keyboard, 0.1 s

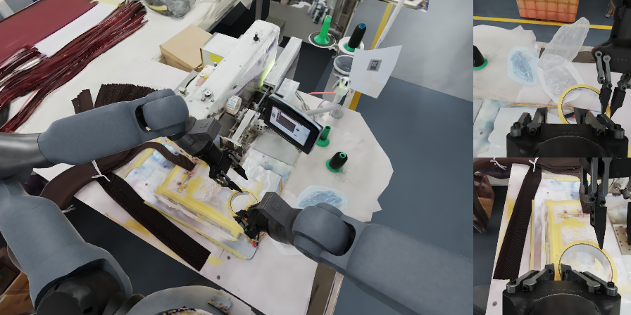R -2 668 192, -52 79 32, 53 1 85, 9. L 17 627 274, 57 79 -23, -37 0 -93, 41. Camera 862, 0 87 50, 100 0 0

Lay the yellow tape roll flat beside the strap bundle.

R> x9 L> d5 f6 s1 x1
